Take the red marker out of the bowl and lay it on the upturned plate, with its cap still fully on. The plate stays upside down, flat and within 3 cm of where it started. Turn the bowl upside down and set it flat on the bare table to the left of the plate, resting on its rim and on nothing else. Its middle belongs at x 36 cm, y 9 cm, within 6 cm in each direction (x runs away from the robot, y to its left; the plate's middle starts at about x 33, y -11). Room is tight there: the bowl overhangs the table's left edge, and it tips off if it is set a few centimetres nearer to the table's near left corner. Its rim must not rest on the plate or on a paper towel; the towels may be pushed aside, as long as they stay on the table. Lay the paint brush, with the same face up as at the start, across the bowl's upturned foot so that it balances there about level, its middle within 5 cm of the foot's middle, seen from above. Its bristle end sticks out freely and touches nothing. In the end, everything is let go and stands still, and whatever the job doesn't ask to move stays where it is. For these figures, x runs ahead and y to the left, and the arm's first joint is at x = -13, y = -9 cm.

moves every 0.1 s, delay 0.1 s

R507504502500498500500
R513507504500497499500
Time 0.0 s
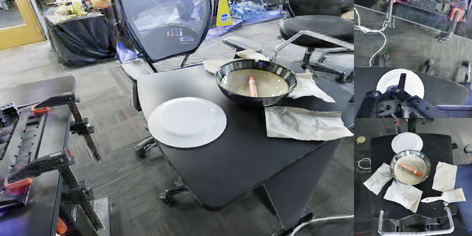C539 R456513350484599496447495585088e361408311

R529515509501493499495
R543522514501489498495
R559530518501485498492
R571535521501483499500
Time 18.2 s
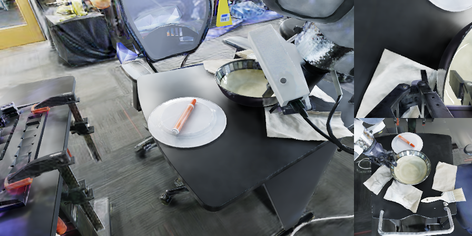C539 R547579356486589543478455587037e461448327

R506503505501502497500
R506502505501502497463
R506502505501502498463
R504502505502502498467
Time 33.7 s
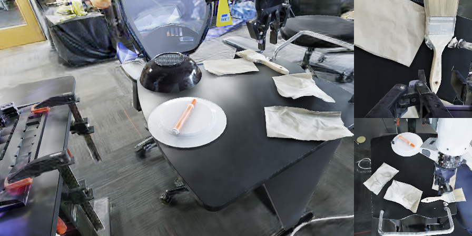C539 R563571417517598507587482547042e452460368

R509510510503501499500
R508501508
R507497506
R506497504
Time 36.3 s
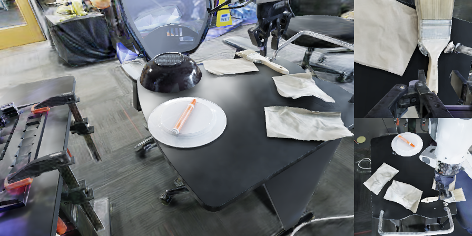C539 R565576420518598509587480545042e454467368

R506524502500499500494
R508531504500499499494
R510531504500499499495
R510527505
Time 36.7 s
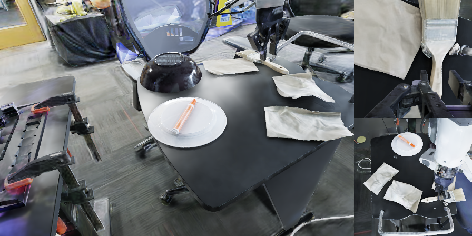C539 R565580419517598508587481545036e455470368

R510521505
R509517505
R508512505
R506508504
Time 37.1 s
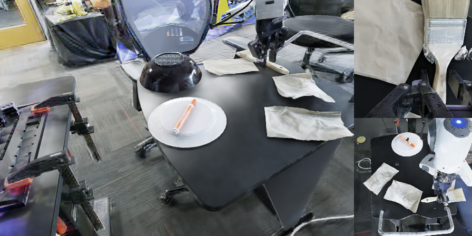C539 R567586420517598508587481546036e456476368

R505506504
R504505503
R504505503502501499465
R503505503502501499465
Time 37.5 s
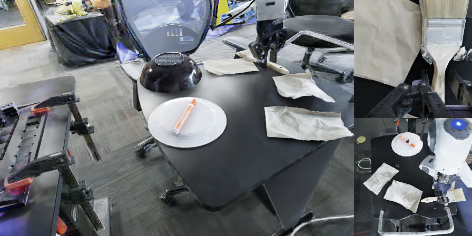C539 R567586420518598508586480546034e456478368

R503505502501501500468
R502505502501501500478
R501504502501501500484
R500504501501501500484
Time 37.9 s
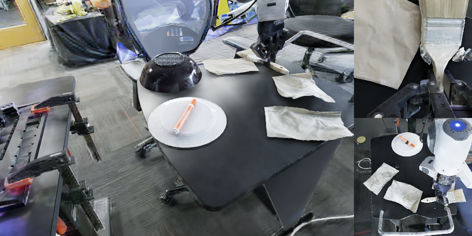C539 R568587421518598509586480546017e456479367

R499504500500501500484
R498504500
R498504500
R498504500
R498504500
R497499500
R496494499
R495484499
R494474498
R493469498
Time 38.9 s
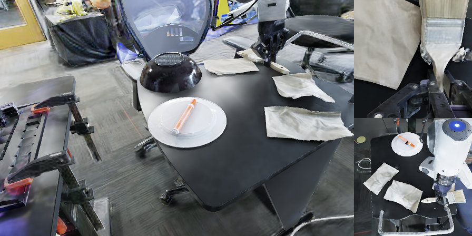C539 R569586421518598510587479545017e456479367

R492466498
R491471497
R490478496
R489484495
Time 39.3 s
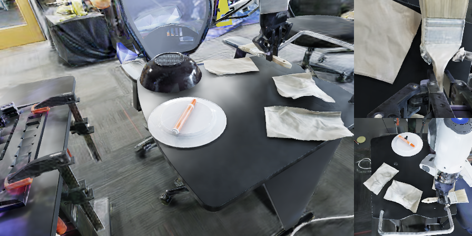C539 R570581422519598510587478545017e456476367

R489487495
R490487495
R491486496
R491487495
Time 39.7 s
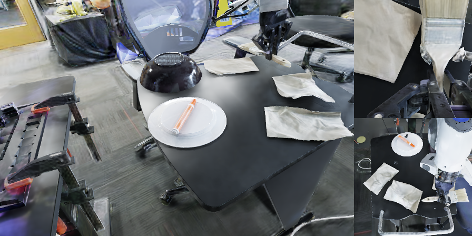C539 R569580422519598510587478545017e456474367

R492492493
R492499491
R493506491
R495509493
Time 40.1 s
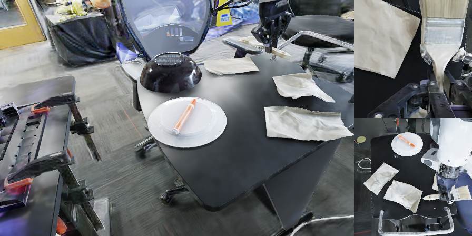C539 R568575422519598510587478545017e455469368

R498508496
R501505500
R504501502
R505499503
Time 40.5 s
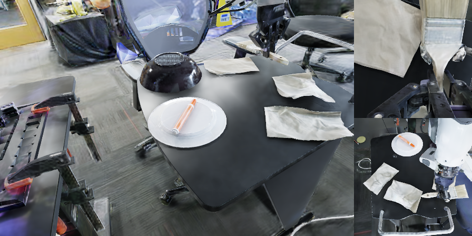C539 R566578420517598509587481545017e454468368

R504500503
R504500503
R503500502
R503500502
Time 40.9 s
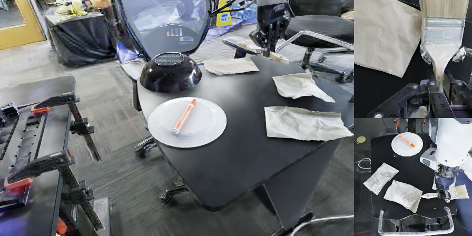C539 R566577420518598509587480545017e454468368

R503501501
R502502501
R502502500
R501503500
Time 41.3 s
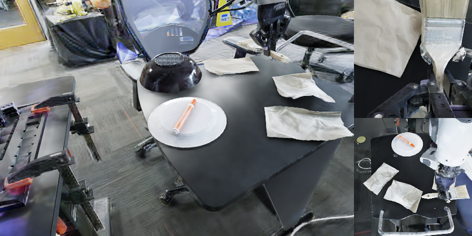C539 R566577420518598509587479545017e454469368

R501503500
R501502500
hold
hold
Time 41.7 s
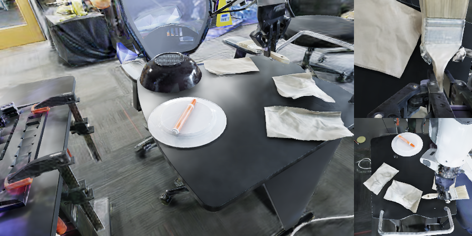C539 R567578420519598509587479545017e455469368

hold
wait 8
R491497500
R483494498
R463486496
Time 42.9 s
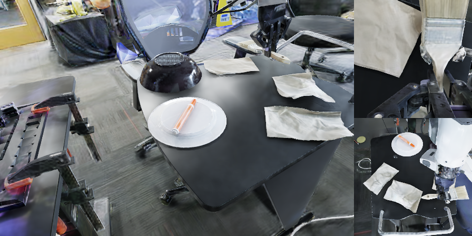C539 R567578420519598509587479545017e454469368

R444478493
R422469490
R406462486
R395460480
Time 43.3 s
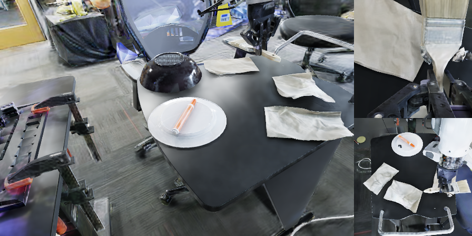C539 R557575421519598509586479546017e449458369

R389461474
R385466470
R385470469501503501490
R386475469501503500490
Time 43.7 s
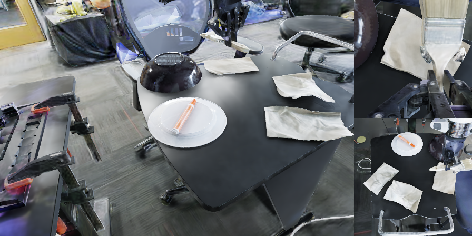C539 R532566419518598509585480548017e436437369

R388480470501503500490
R395488471501503500490
R401495473501503499490
R429507477501503499490
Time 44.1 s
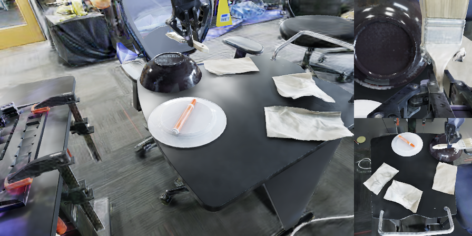C539 R503564414517598508586481548017e422423365

R455517482502503499490
R478517486502502499490
R492514489502503499490
R498512492502503498490
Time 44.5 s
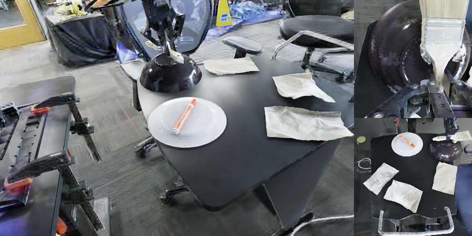C539 R489568411517598508586481548017e417420364

R499511495502503498490
R498508497502502498490
R498505498
R498502498
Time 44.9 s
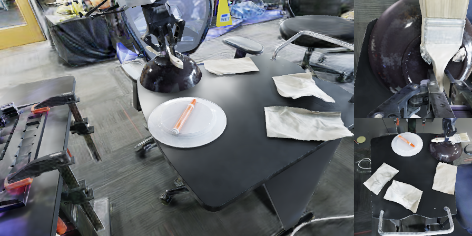C539 R489571410517598508586481547017e419421365

R498501497
R498501497
R498501497
R498501496
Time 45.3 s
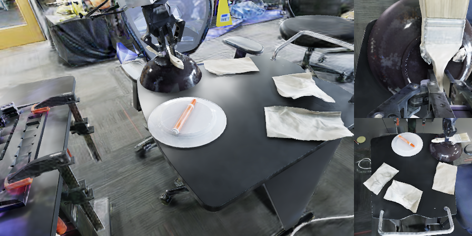C539 R489571410518598509586480546016e419421365

R498501496
R498501496
R498501496
R498501496
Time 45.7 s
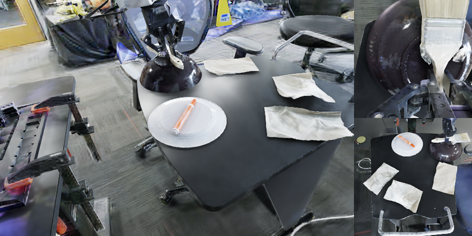C539 R489571410519598510586479546016e419421365

R498501496
R499500494
R500499492
R500499492
R499499493
R498499494
R497499495
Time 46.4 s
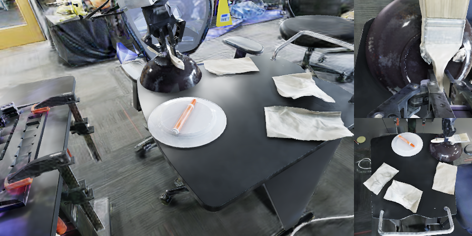C539 R490571409519598510586479546016e420421365

R497499495500500501520
R497499495500500501520
R497499495500500501520
R496500495499500501511
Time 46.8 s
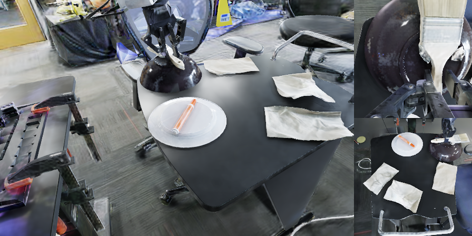C539 R490571409519598510586478546030e420421364

R495500496
R495500497
R495500498
R495500498
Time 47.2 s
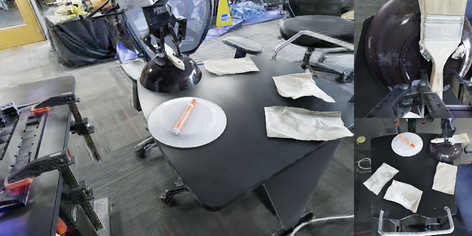C539 R490571408519598510586478545037e420421364

R496500498
R496500499
R497500499
R497500499
R496494499
R494487498
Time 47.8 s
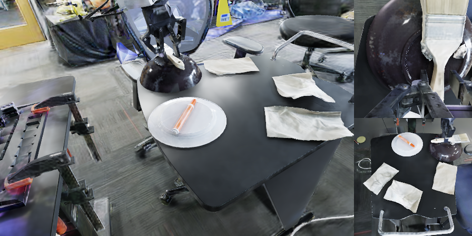C539 R490571408519598510586479545036e419421364

R492472497
R492456498
R492443500
R490436500
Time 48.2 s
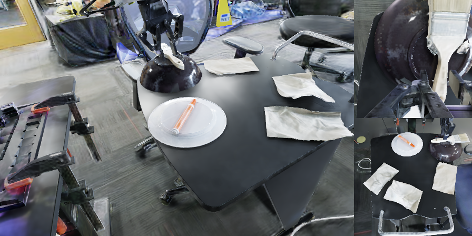C539 R488567406518598508586480547036e415417361

R490444500
R491454500503502500500
R495470500
R498481501
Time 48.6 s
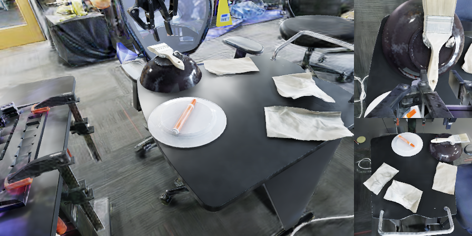C539 R485553405518598509586480547036e408410351

R501489502
R503492504
R505492505
R506492505
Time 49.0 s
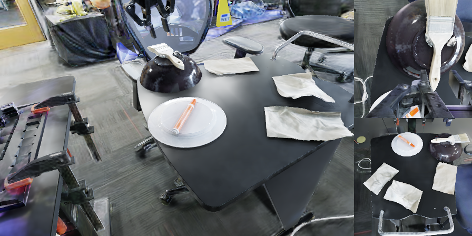C539 R484551405517598509587481546036e407409348

R506492505
R506493504
R504495503
R503498502
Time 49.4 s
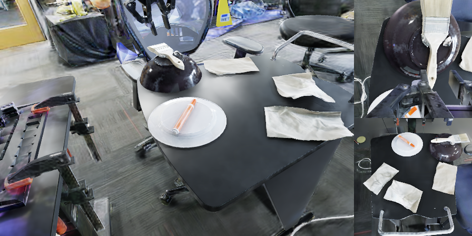C539 R484550405518598510587479545036e407408347

hold
hold
hold
hold
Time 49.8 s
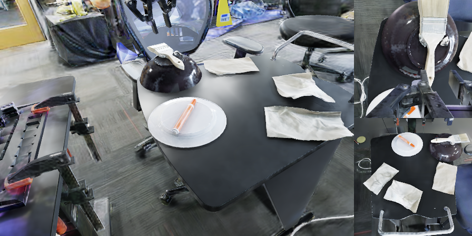C539 R485549406518598510587479545036e407408347

hold
hold
hold
hold
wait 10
